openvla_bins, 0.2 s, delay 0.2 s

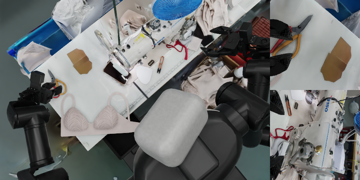R 325 -240 938, -70 -33 63, 51 -85 14, 92. L -413 -23 1056, 17 -33 93, 94 34 -6, 30. Camera 1075, 0 -17 -99

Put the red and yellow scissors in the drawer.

128 128 128 128 128 128 255 133 128 128 128 120 89 82
